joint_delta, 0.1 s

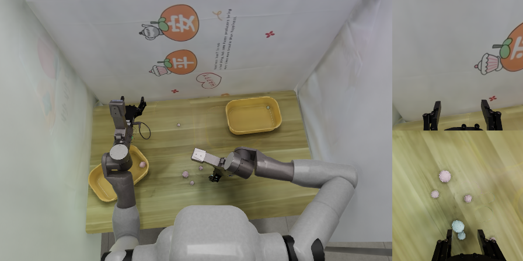R joints 66 47 -87 -123 93 65 -29, 311 -60 77, 15 28 -95, 89 -46 1, 43. L joints -11 10 0 -117 -10 51 -3, 576 236 276, 97 -12 -23, -13 -99 0, 70. Camera 43 16 1201, 38 -2 -92, -8 -100 -2

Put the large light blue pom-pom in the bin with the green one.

R495499496498496495497499
